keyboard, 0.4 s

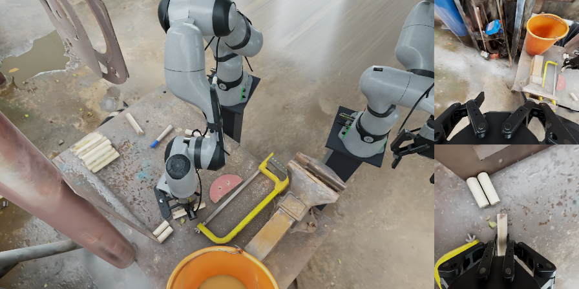R -103 1087 391, 0 100 0, -38 0 92, 23. L 496 704 346, -20 88 -42, -89 1 46, 90. Camera 1100, 0 85 53, 100 0 0

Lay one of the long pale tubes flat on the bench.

R> a5 r15 w10 x23
